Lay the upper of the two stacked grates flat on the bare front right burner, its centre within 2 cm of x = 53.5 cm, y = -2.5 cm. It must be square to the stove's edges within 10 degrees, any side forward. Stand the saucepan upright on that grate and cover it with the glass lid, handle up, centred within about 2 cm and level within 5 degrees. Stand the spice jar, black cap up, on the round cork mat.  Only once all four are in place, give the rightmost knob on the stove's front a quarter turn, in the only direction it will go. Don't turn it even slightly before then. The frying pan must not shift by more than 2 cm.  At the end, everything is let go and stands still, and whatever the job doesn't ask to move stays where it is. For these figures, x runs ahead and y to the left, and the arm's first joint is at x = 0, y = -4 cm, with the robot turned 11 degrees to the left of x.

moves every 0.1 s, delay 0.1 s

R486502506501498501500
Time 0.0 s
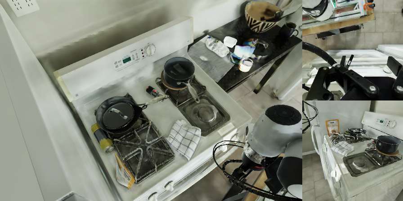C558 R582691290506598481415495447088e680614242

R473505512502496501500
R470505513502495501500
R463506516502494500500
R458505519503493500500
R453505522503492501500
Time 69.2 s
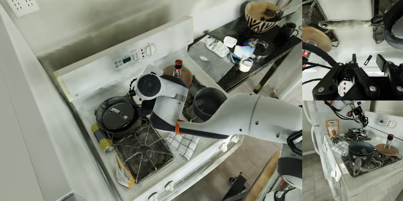C558 R489695387490584553406510467048e600625295

R473498477494482500500
R469501477494481500500
R465504477494479499500
R460507475492476499500
R458508476492476499500
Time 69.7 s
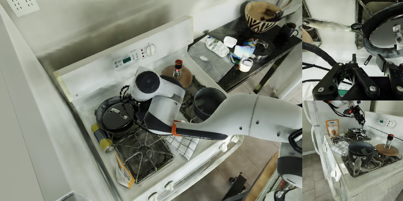C558 R479695377480589541418508444048e598627297

R468506484494482499500
R473505487495484498500
R476505488495485498500
R477504487495486498500
R480503489496488499500
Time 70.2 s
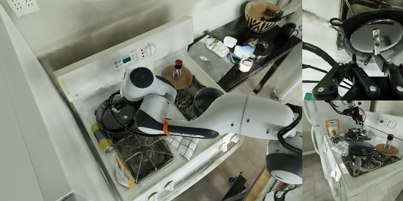C558 R468698371473592530432504427048e594632300

R482503491496490499500
R485503492497491499500
R487502493497492499500
R489502493497493499500
R489502493497493499500
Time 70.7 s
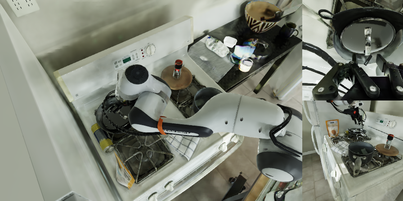C558 R463699369472593523440502420048e591637303

R490501493497493499500
R491501495498494499500
R494500496499496500500
R496500497
R498500497
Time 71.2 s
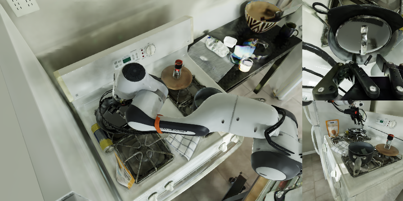C558 R461700368471593520444501417048e589641304

R499499497
R499499497
R500499497
hold
hold
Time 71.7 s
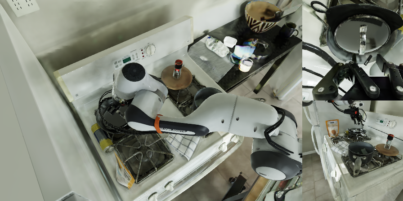C558 R460699367470593520445500416048e589641304

hold
hold
R498511503500497499500
R495520505500495500500
R494523506500494500500
R491524507500495501500
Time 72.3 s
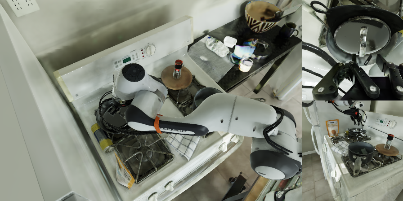C558 R461703368472594518448501414048e589642305

R489520507501496502500
R487516506501498503500
R487513505501498504500
R488508504501499504500
R489506504501499503500
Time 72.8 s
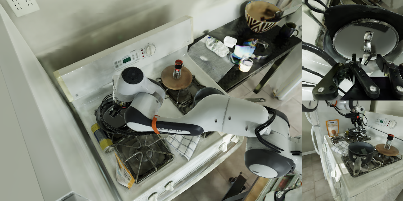C558 R460710369471594516451500413048e587646307

R490506504501500503500
R490507504501500503500
R490507504501500503500
R490506504502500503500
R490505504502500503500
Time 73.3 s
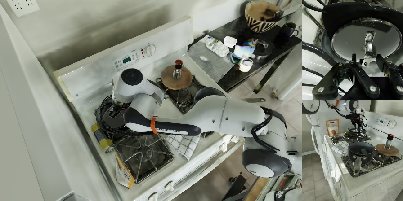C558 R459713369471594516451500413048e586648307

R491503503502500503500
R492502503502500503500
R492501502502500503500
R492500502502500503500
R493500502502500503500
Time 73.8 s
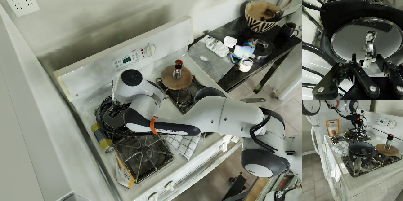C558 R458713370471594516451500413048e586649307

R493500502
R495501501501500502460
R497501500501500501460
R498501500501500500460
R499500499500500500465
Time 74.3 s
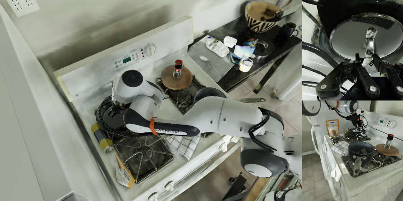C558 R456714370468593517451500413025e586650307

R500499500500500499475
R500499500500500499484
R500499500500500499484
R501499500500500499484
hold
hold
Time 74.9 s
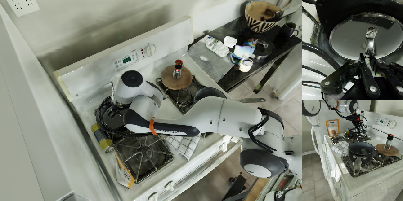C558 R456714370468593517451500413016e585650307

hold
hold
hold
hold
hold
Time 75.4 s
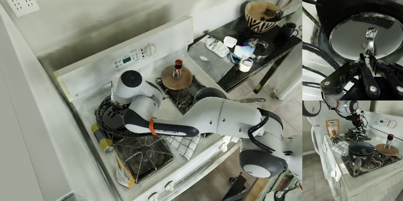C558 R456714370469594517451500413016e585650307

hold
R502489501
R502478502501501500490
R514465501502505502490
R526454501503509504490
R540456500504512504490
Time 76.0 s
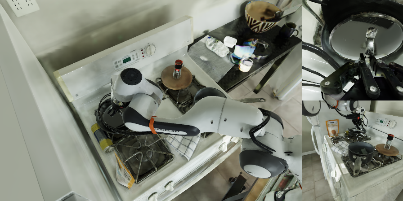C558 R457708371469593519450501414016e587647306

R551462499504514504490
R560471497504514504490
R553481495503511503490
R556488494503510503490
R557492494503510503490
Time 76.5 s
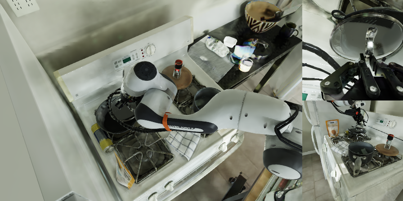C558 R470698374469591526439502421016e597631302

R561493495504511504490
R552494494504509504490
R553493493504508504490
R555492493504509504490
R558491494504509505490
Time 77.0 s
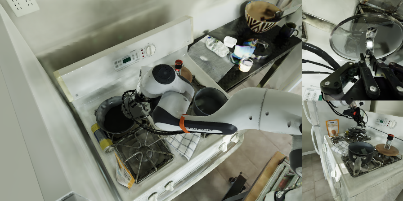C558 R486697376471590532431503428016e608620297

R550491493503508505490
R551491492503507505490
R552491492504508505490
R555491493504509506490
R547492492504507505490
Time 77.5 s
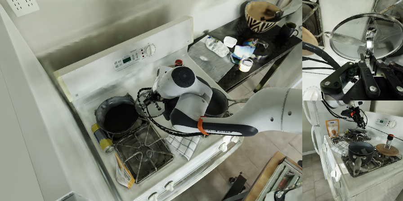C558 R502696378473589537424504436016e618613292

R548491491504507506490
R549491492504507506490
R553491493504508506490
R545491492504506506490
R546491492504506506490
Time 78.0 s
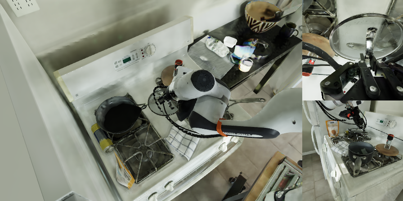C558 R519695380475587543418504444016e628608288

R547491491504507506490
R551491492504508506490
R543491491504506506490
R544491491504505506490
R545491491504506507490
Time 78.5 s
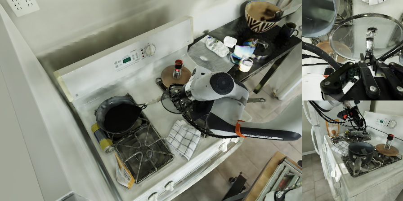C558 R534693381477585547413503452016e638605283

R549491492505507507490
R541492491505505506490
R542493491504504506490
R543494491504504506490
R547496493504505506490
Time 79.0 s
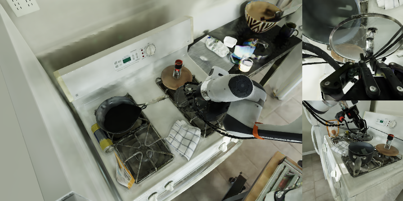C558 R549693383479583551409502459016e647603278

R538495492504503505490
R535497492504502505490
R530498491504501505490
R528499492504500505490
R526499492503500505490
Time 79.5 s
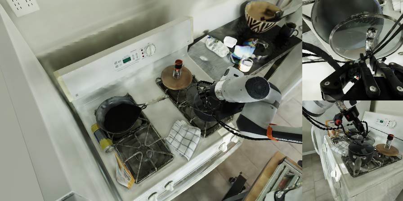C558 R563694384481582553407502464016e653603274

R519498491503500504490
R515497491503499504490
R512496491504498504490
R511496492504497504490
R511496493504497503490
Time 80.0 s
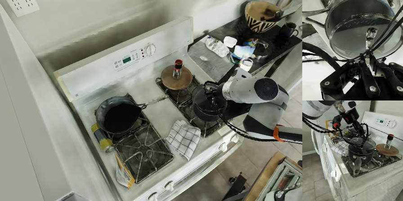C558 R569695385481582554406500466016e656603272

R510496493504497503490
R509496493504497503490
R508496492503497503490
R505495491503496502490
R503494491503496502490
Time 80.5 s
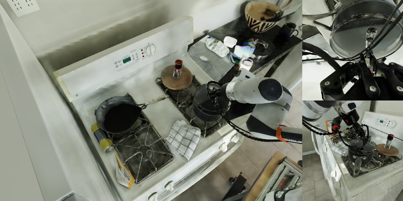C558 R573696386481582554406500467016e658603271

R500494491504496503490
R500494490503496503490
R500494491503496503490
R500494491503497502490
R501494492503497502490
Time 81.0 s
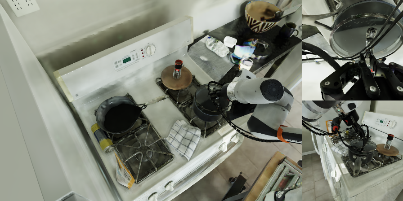C558 R572696385479581554406499465016e658603270

R501495494503498501490
R500497496
R500499498
hold
R498501502
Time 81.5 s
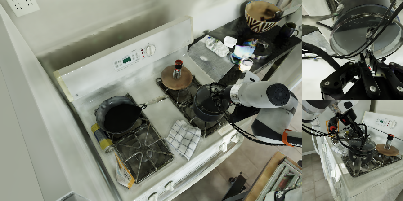C558 R573694383477580556407500463016e660604268

R498501502
R498501502
R498506502
R498510503
R497514503
R497514502
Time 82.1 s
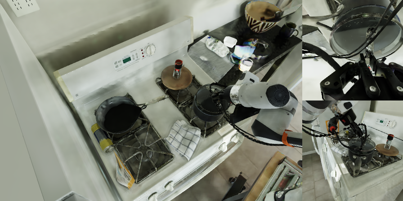C558 R573695383478579556407500463016e660604268

R497514502
R496513502
R497512502500500500490
R497512502
R497511502
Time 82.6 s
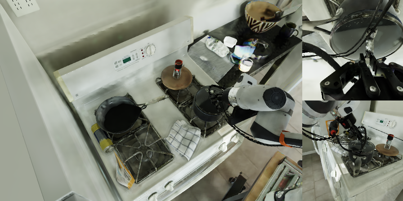C558 R573699383478579557407501462016e658603269

R498508502
R498506502
R498504502
R498503501
R498503501
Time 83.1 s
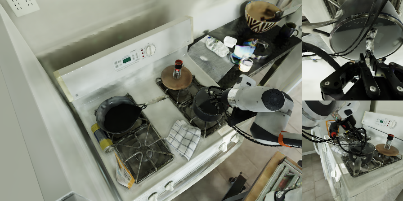C558 R573700383478579557407501462016e657603270

R498503501
R498503501
R498502501
R498502501
R498502501
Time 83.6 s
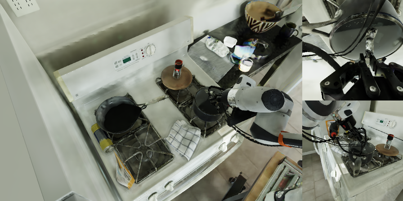C558 R573700383477579557407500463016e656603270

R498502501
R498502501
R499502501
R499502501
hold
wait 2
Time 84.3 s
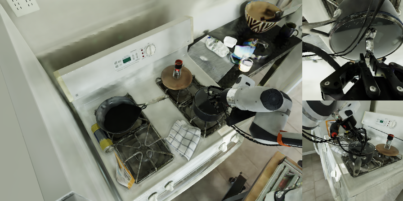C558 R572701384478579557407500463016e656603271

hold
hold
R501501499500500500523
R501501499500500500523
R501501499500500500523
R501500499500500500514
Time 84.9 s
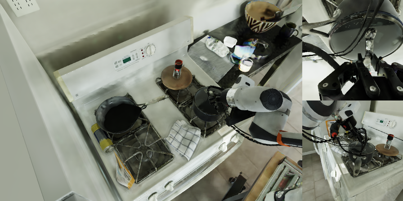C558 R572701384478580556407500463035e656603271

R501499499500500500505
R501498499
R501498499
R501498499
R501498499
R501498499
R501499499
R501498499
R501498499
R501499499
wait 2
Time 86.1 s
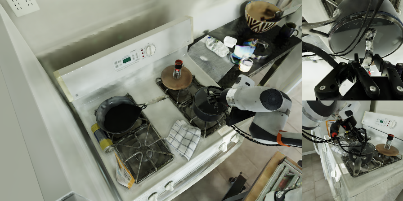C558 R572701384477579556407500463039e656603270

R502501499
R502501499
R502501499
R502501499
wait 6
R503487492
R506474484
R516473473495497497500
R525477463491495495500
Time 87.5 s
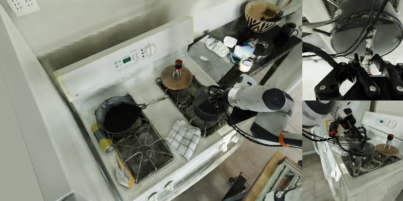C558 R574697382478580556407500464039e660604267

R523485466491495495500
R526497465488493494500
R529508465485492493500
R524511471486492493500
R525513471485491493500
